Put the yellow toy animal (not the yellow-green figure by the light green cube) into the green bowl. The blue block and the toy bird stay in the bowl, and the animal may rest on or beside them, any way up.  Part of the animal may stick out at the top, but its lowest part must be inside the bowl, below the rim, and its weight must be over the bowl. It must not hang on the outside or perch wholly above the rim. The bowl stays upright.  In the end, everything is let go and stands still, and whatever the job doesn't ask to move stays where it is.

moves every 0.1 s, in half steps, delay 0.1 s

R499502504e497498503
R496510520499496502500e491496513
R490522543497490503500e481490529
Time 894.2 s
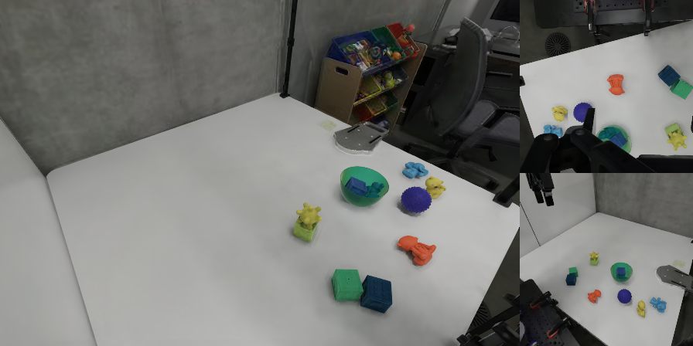C542 R598517317520598499411517457088e658458224

R486536573493482506500e469484549
R485554605492476509500e455480572
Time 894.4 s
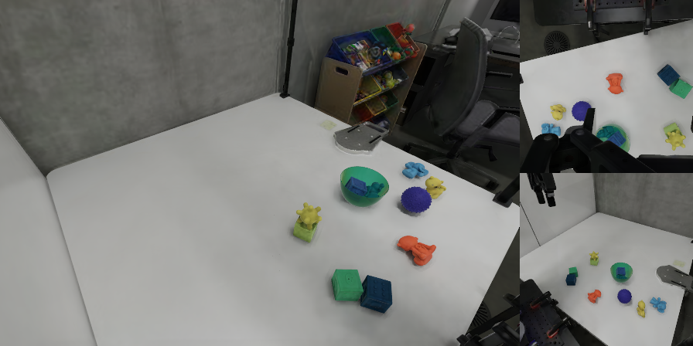C542 R597519320519598499413516454088e657457227

R488570633491470511500e445478596
R492588655489466512500e439480616
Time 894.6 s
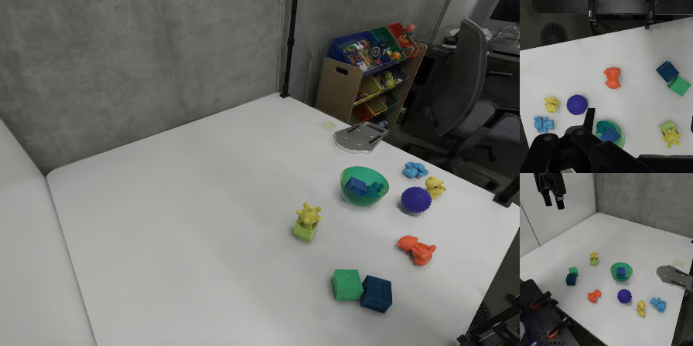C542 R596524328516599499416513448088e654455231

R498606670488462514500e436486636
R508624681488458514500e439494652
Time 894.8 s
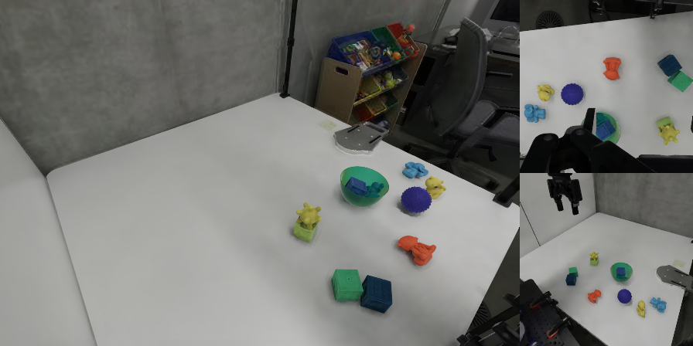C542 R596531339514599498420510440088e650454239

R519642690490456516500e444506667
R534658692491454517500e450518676
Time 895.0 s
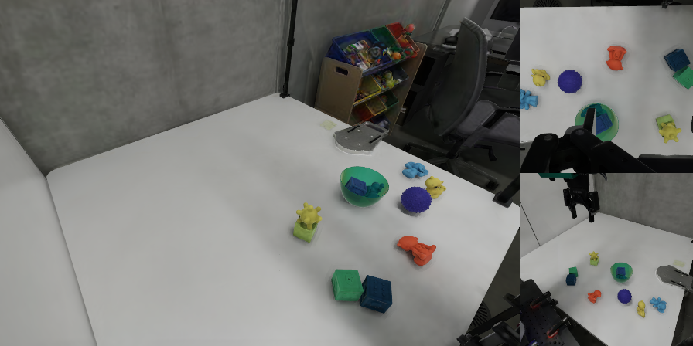C542 R598541352511599497427506432088e646454250

R550672690494454516500e460534681
R569686682496454516500e468548681
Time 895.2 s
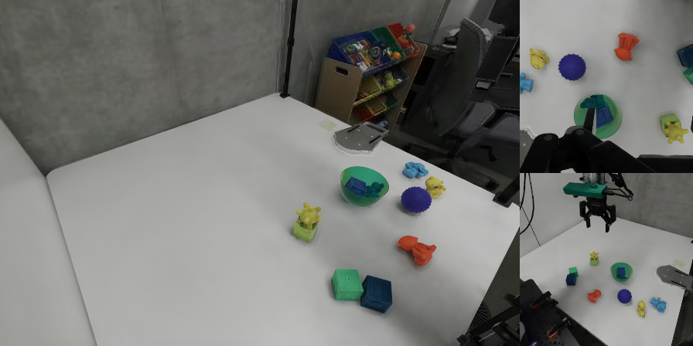C542 R602554366508600496435502424088e643455262

R581696668498454515500e482562679
R594702654500456513500e496574675
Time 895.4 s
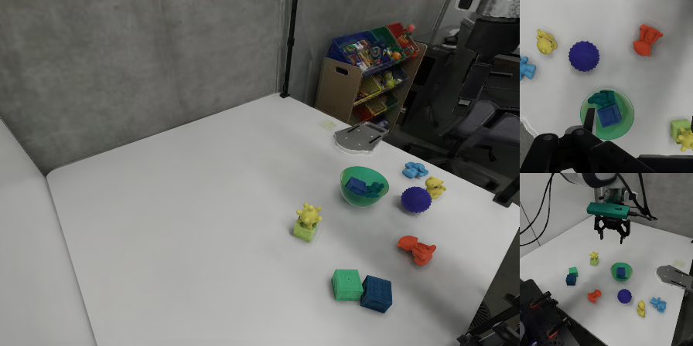C542 R609568379506600496444500417088e641459275

R603704634502456512500e507584665
R607702614503458511500e516592652
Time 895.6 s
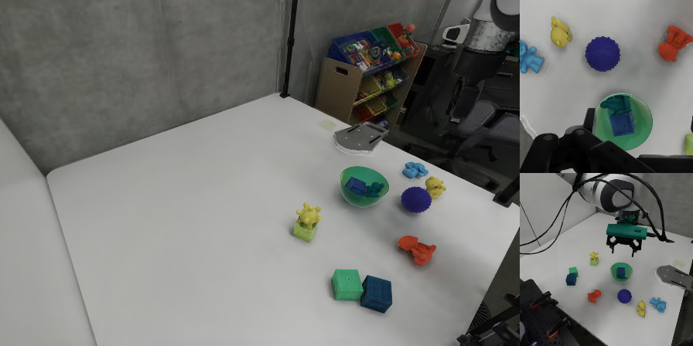C542 R618584388504600496454499411088e641464287

R610694595503460510500e524596635
R608682576504464507500e529596619
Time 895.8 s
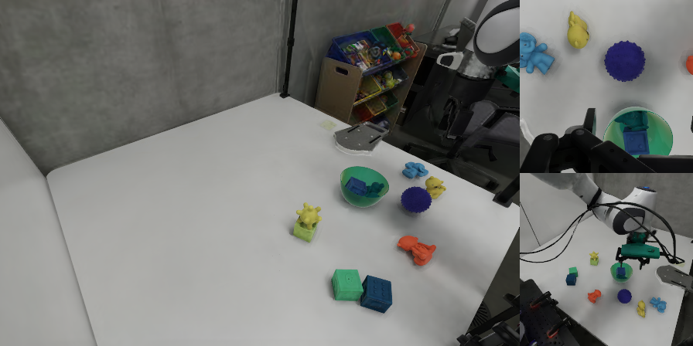C542 R627599395502600497463498407088e643471297

R604666561506466505500e530592602
R593644545506470505500e531584583
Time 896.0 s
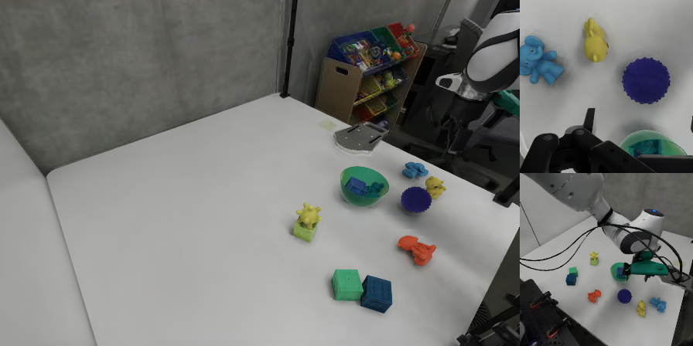C542 R636613399502600497471498404088e645478305

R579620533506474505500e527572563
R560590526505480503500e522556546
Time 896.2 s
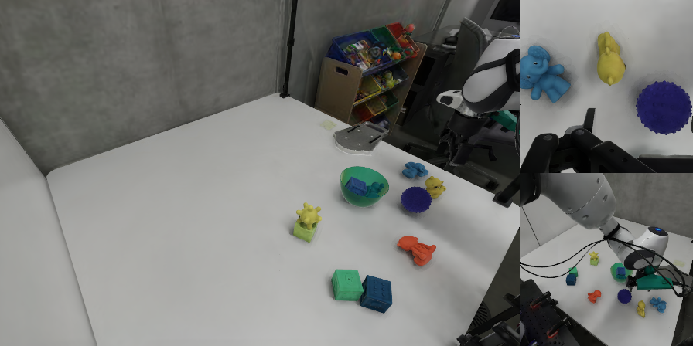C542 R643624400502600498478498403088e647483311

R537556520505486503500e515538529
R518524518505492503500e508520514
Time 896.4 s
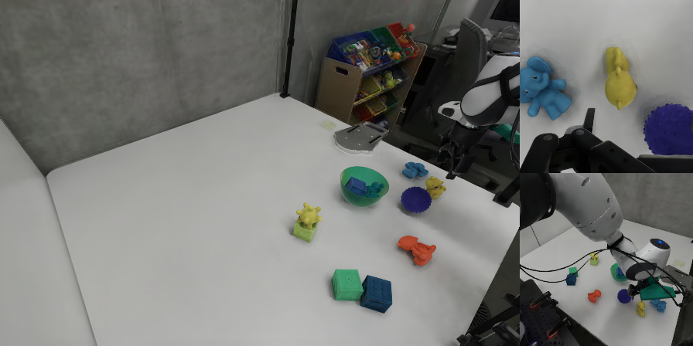C542 R647631401501600498481498402088e649487314

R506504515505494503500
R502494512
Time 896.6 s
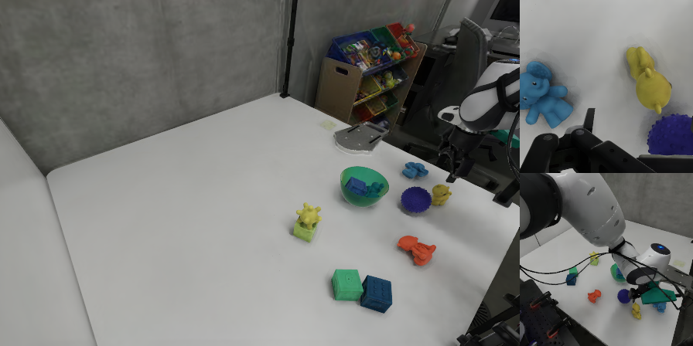C542 R647632402501600499483499402088e649489315

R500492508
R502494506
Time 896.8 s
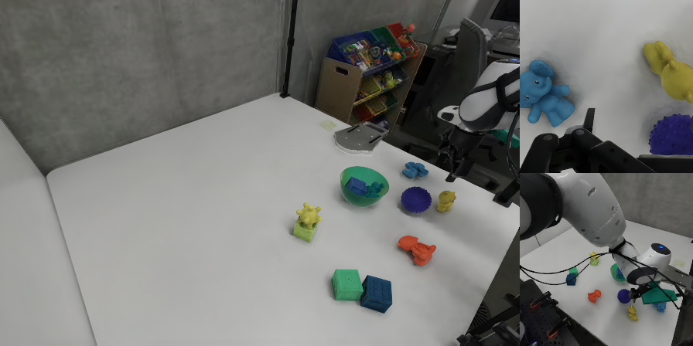C542 R647632402501600499483499401088e649489315

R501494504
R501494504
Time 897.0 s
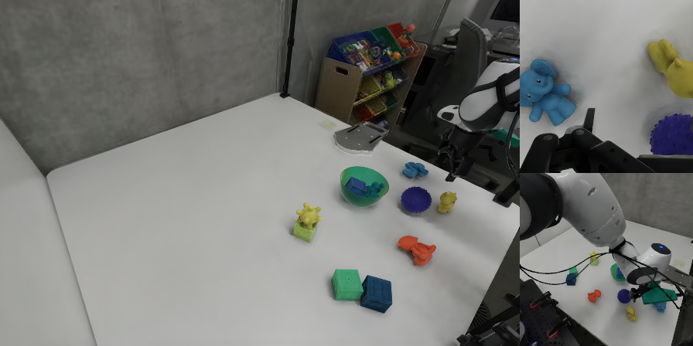C542 R647632403501600500484500401088e649489315

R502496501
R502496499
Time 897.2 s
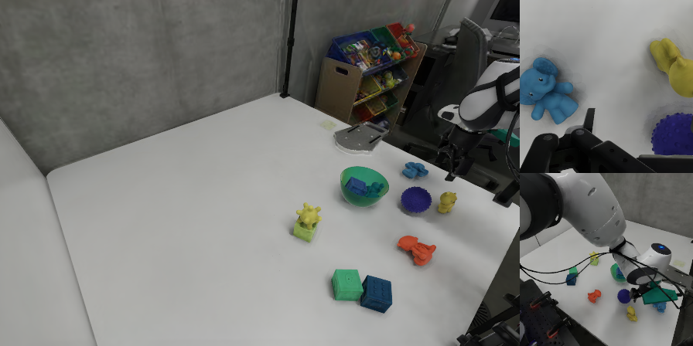C542 R647631403501600500484500401088e649489315

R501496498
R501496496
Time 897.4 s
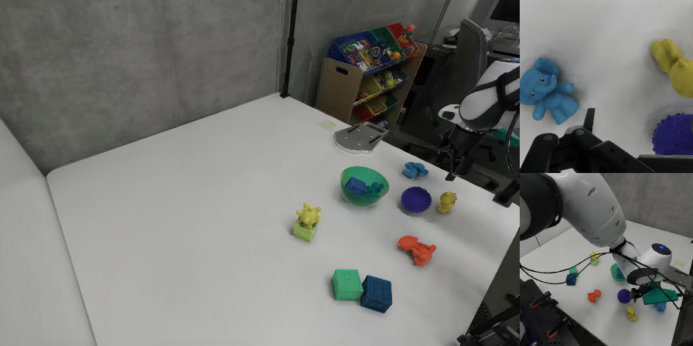C542 R647631403500600500484500401088e649489315

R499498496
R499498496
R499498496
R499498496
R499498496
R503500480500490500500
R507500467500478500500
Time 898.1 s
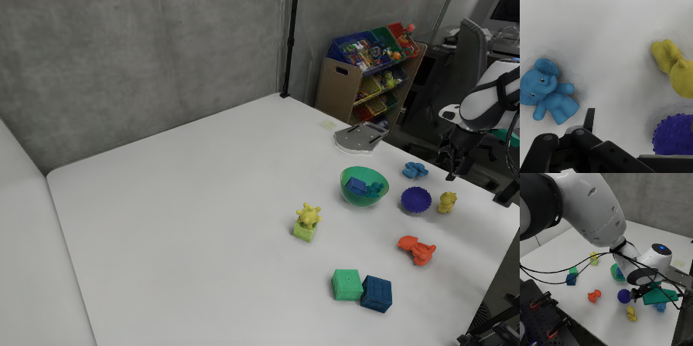C542 R648631403500600500485500401088e649489315

R510504455500464500500
R512504448500454500500
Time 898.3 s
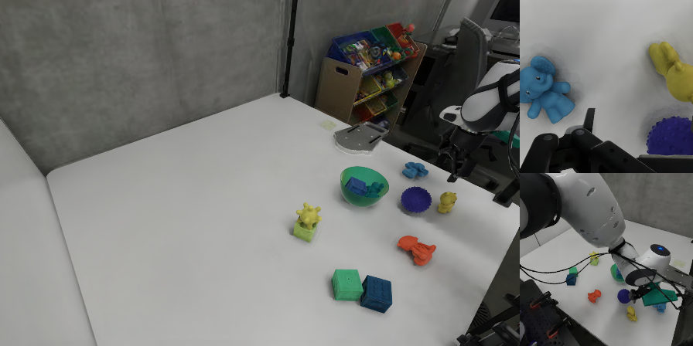C542 R648632401500600500492500400088e650488314

R512506448499448498500
R514506448499446498500
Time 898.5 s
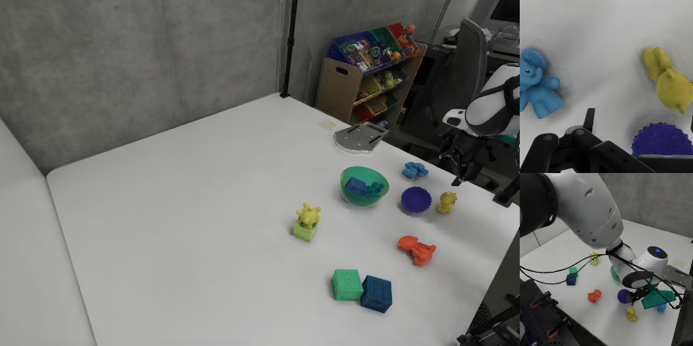C542 R649633397500600500504500400088e651486313

R512514450499446498500
R512522450499446498500
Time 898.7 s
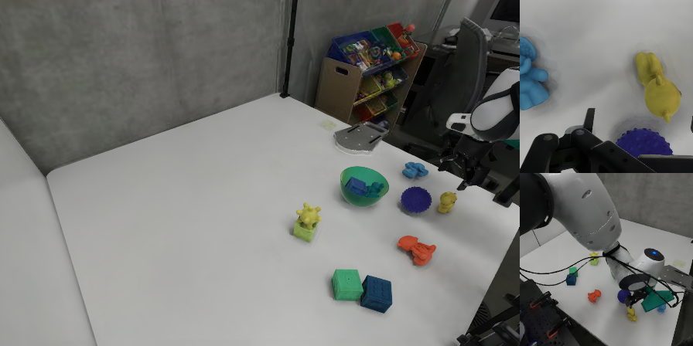C542 R650634393500600500518500402088e653485313

R510544464502462499500
R507564475502476499500
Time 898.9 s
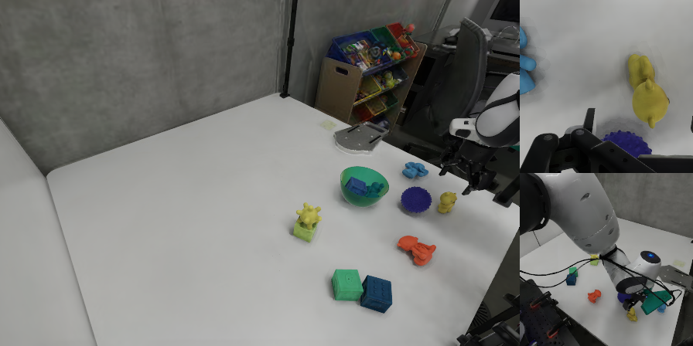C542 R651636390500600500529500404088e654485312

R503572489502488499500
R500578500500494500500
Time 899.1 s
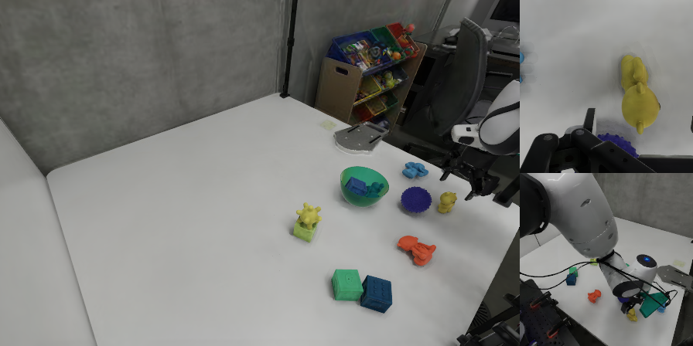C542 R651639388500600500532500405088e655486313

R500570508
R502558514
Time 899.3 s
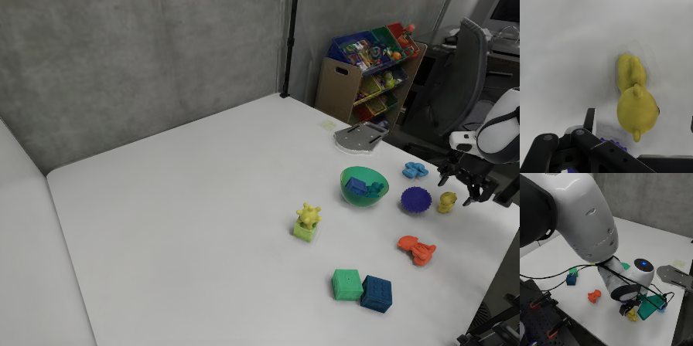C542 R650644386499600500532500405088e655489315

R504542520
R506528521
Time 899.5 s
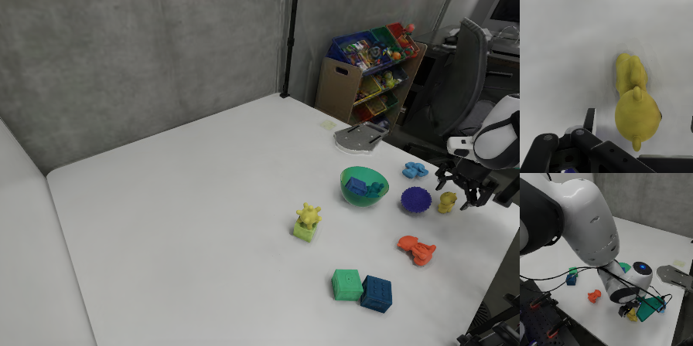C542 R650647386499600500532500405088e655491316

R506520519501496498460
R508518519501496496460
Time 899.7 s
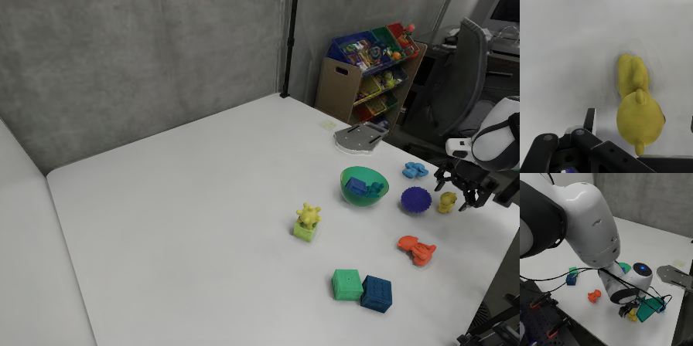C542 R650647386499600500533500405084e655491317

R507516517501496496460
R506518515501498496460
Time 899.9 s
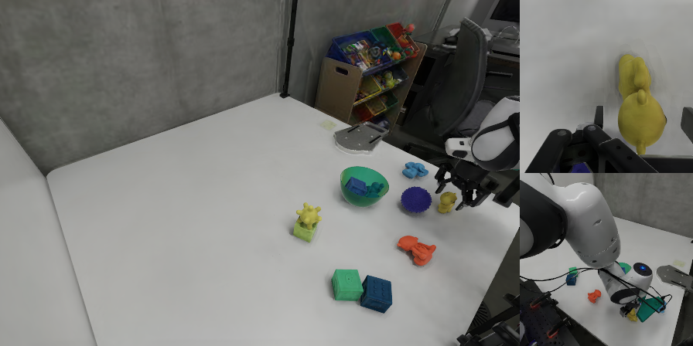C542 R650647387499600500534500406063e655492317

R506516513499500498460
R503514510499500498460
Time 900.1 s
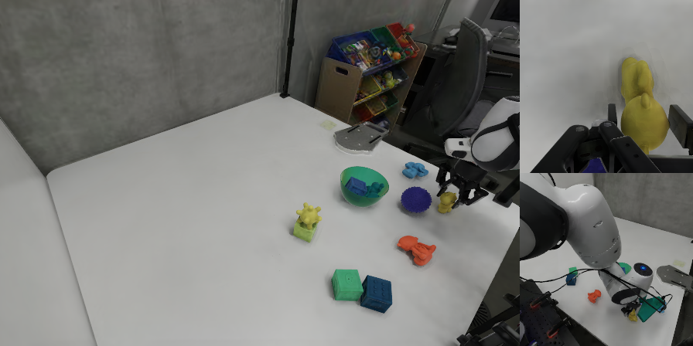C542 R651648388500600500534500406043e655493317

R502508506499502498460
R501504502499502498466
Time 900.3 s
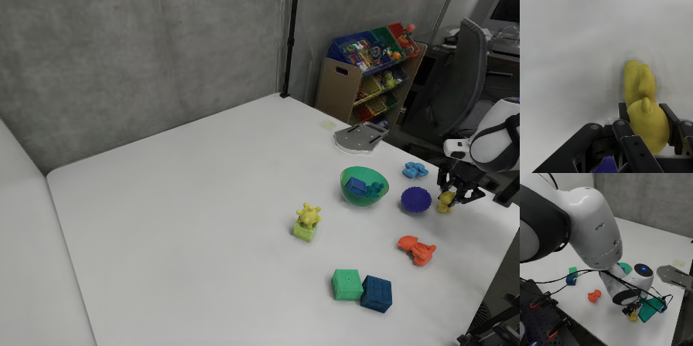C542 R651649388500600500535500406034e655493318

R501504502500502500466
R501504502500502500466
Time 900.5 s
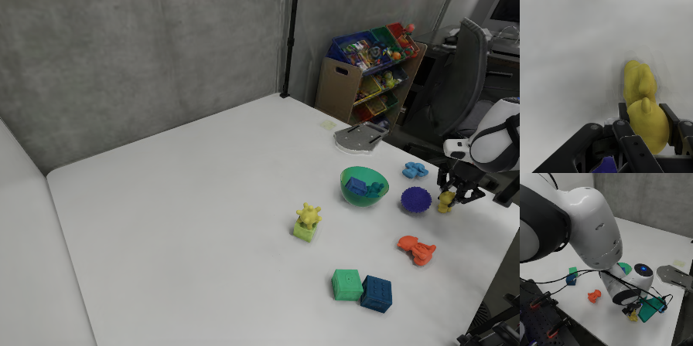C542 R651649388500600500535500406034e655493318

R501492502
R501480502
R501452502
R501424502
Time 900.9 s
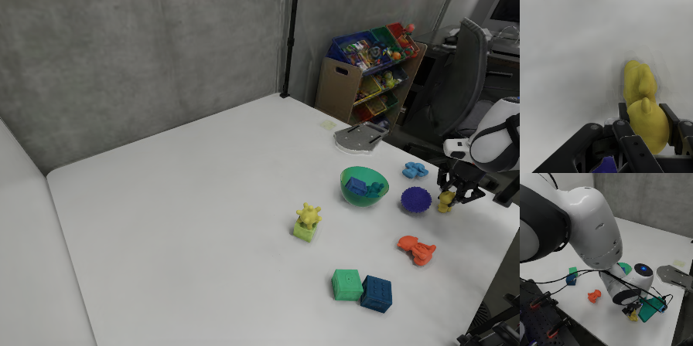C542 R651648389500600501535501406034e655493317

R493394496
R486370488
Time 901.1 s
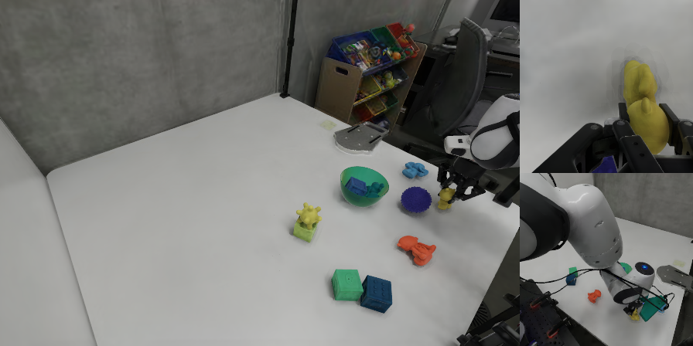C542 R651644392500600503535502406034e655491316

R474370476494502500490
R465378467494502500490
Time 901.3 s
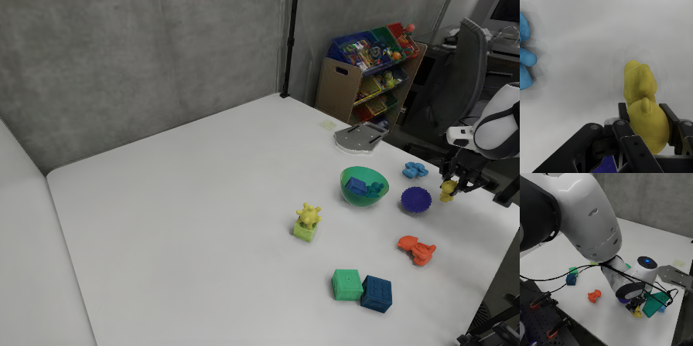C542 R650636393501600503535503407034e655486313

R464404463494504502490
R465428460494504502490
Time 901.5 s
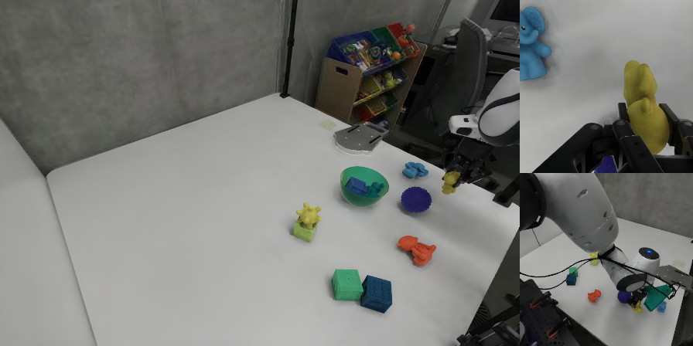C542 R648629394501600503536503407034e654482310

R476454461492504502490
R483470463492504502490
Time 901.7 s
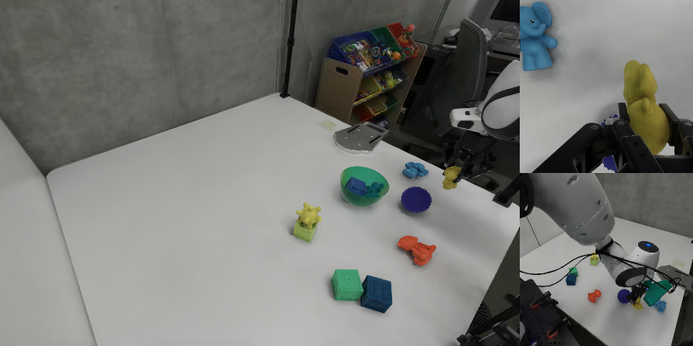C542 R646626393501600503536503407034e653480308

R488480466492504502490
R491482469494504502490
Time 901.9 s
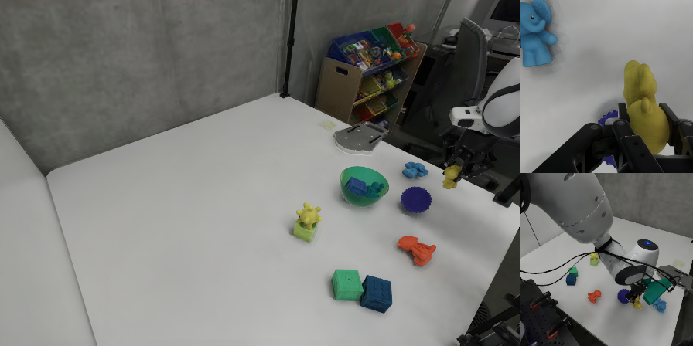C542 R646626392501600503536502407034e653479307

R491480469494504502490
R491480471494504502490
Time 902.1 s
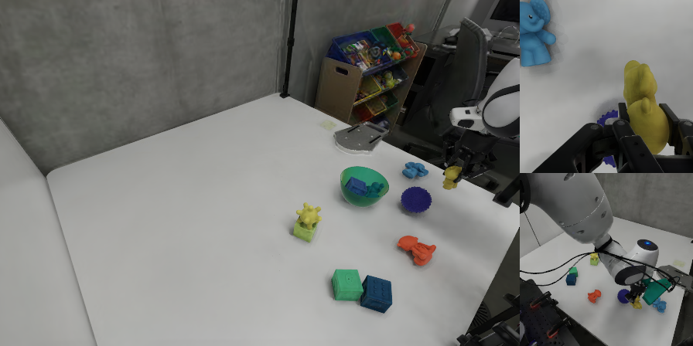C542 R646626392501600502536502407034e653479307

R493480475494504502490
R495482483
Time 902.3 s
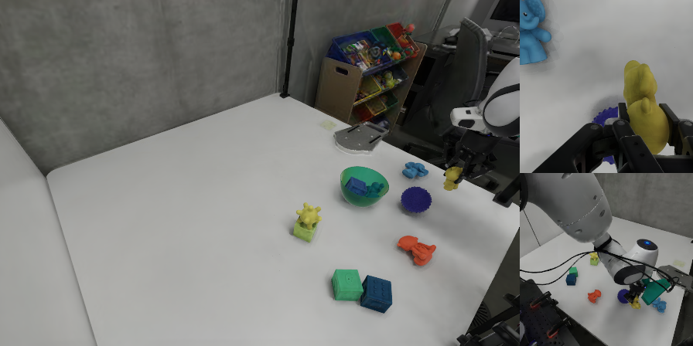C542 R645625390500600501535501406034e653478306

R497488490
R499496496
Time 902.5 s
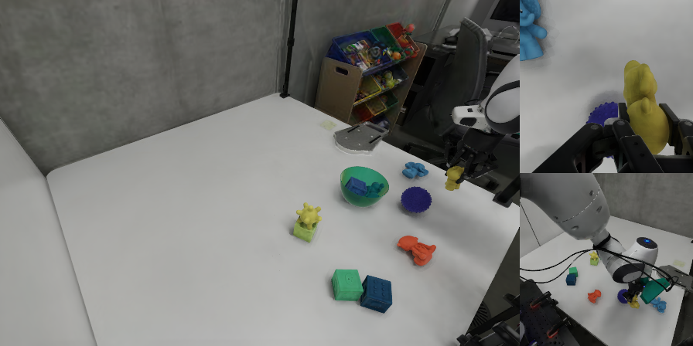C542 R645623389500600500534500406034e653477305

hold
R501506502
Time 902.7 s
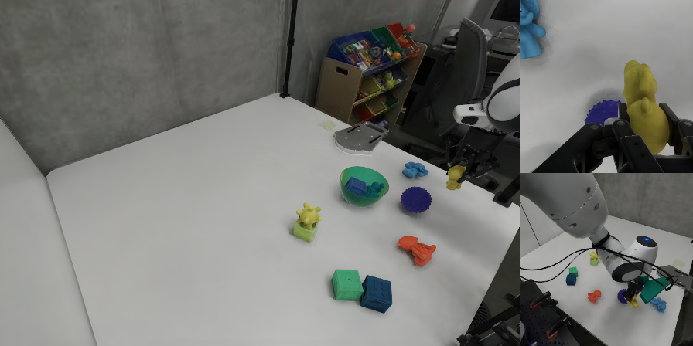C542 R645622388500600500534500406034e653476304

R499506504
R500506506
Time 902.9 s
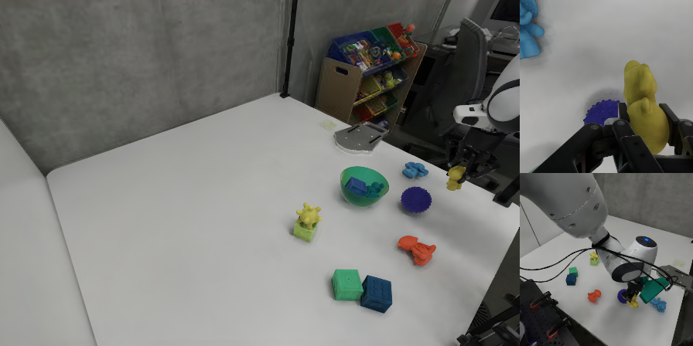C542 R645623388500600500534500406034e653476305

R500506506
R500506506
R500506506
R500506506
R500506506
R500504506
R500504506
R500502506
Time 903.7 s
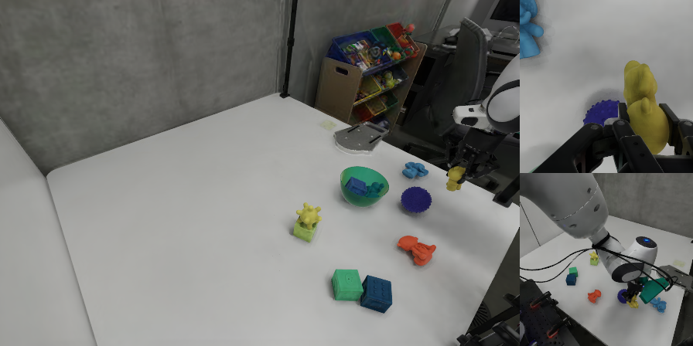C542 R645623388500600500534500406034e653477305

R501500504
hold
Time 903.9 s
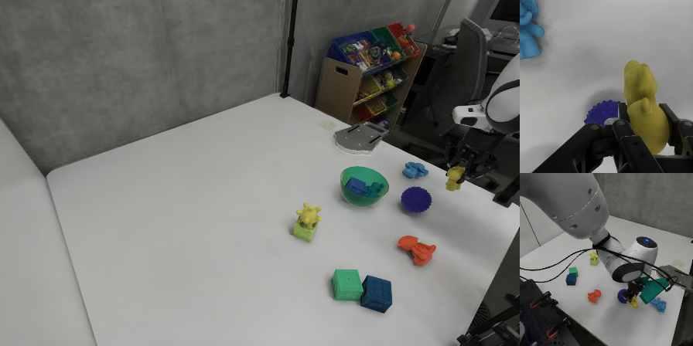C542 R645623389500600500534500406034e653477305

hold
R496500501500502500490e498500501
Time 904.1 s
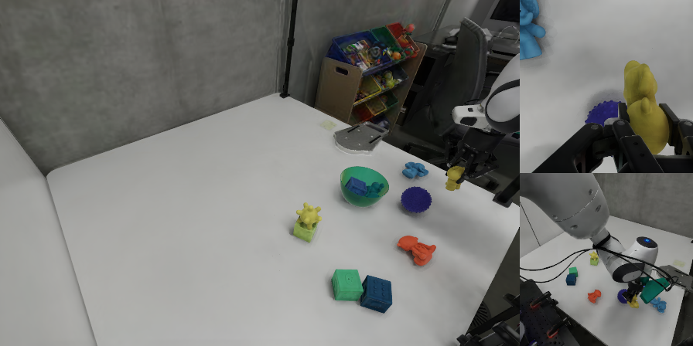C542 R645623389500600500534500406034e653477305

R481498506500508500490e492502502
R458498513496518501490e486508508
R430498519495528504490e475514514
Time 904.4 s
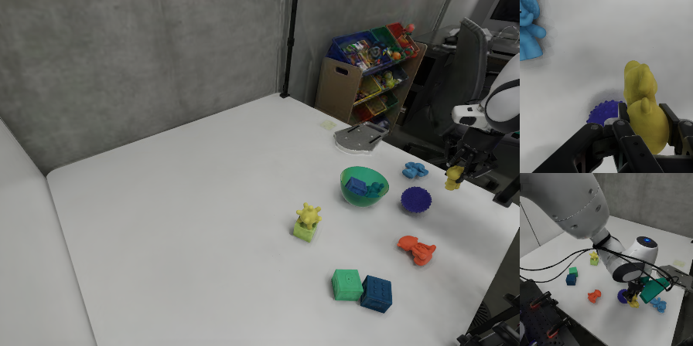C542 R643623390500600500531500405034e652477305

R404496520491538505490e466520519
R382496523487546504490e459524523
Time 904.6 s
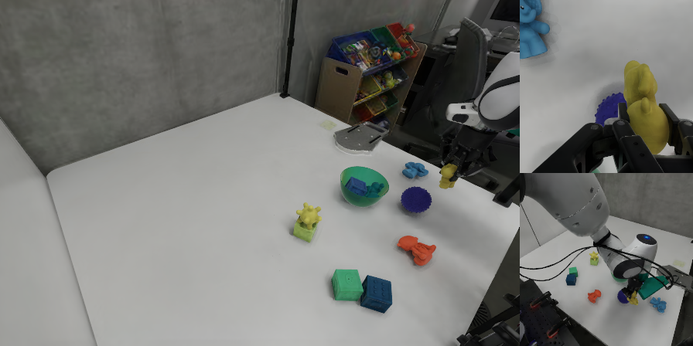C542 R637623391498600499522499403034e650478306

R364494520483552505490e453530524
R353492517480556504490e450534528
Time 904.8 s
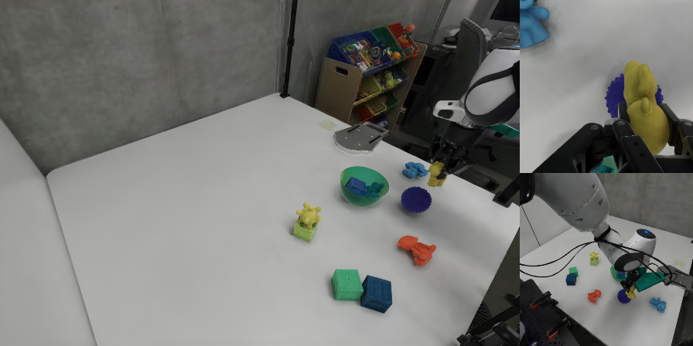C542 R627622392497600496510496401034e647480308

R345490511478560504490e447536526
R343490505478560502490e447538524
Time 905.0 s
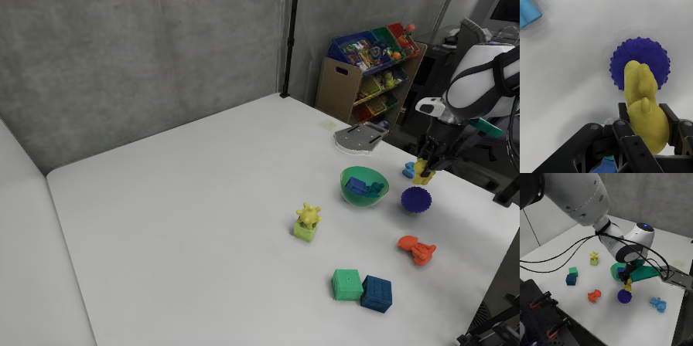C542 R615621393495600492495492400034e643482309

R345490498477558501490e446538522
R353490492477554499490e447538520
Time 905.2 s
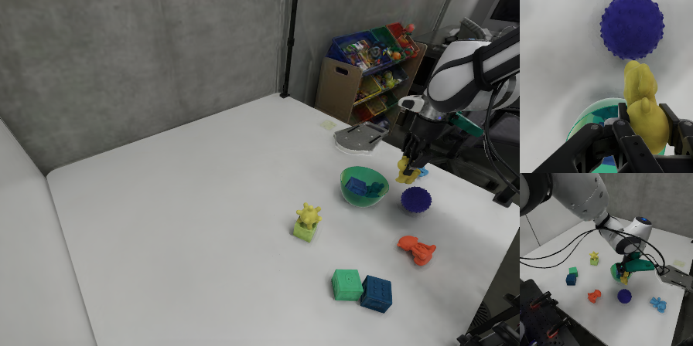C542 R602620393492599488480487403034e638484310

R367490488477548499490e453536518
R387490486479542498490e460532514
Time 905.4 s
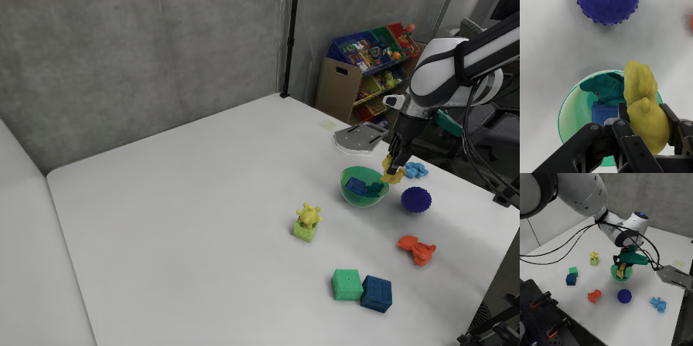C542 R591619391491598484468482407034e634486311

R414492486483532499490e470528511
R445494489487522498490e482520510
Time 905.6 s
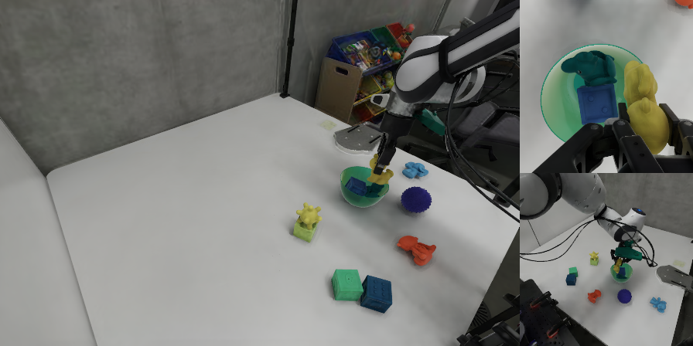C542 R582618390489598481460478411034e631488312

R475498495489514499490e492514507
R493498498494508500490
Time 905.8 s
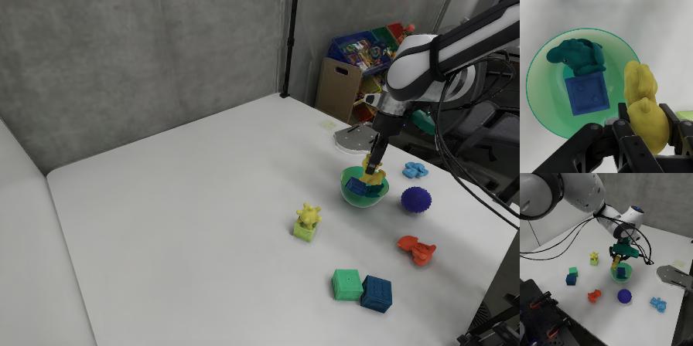C542 R579618390489597479456476413034e630489312

R504500499496504499490
R508500498
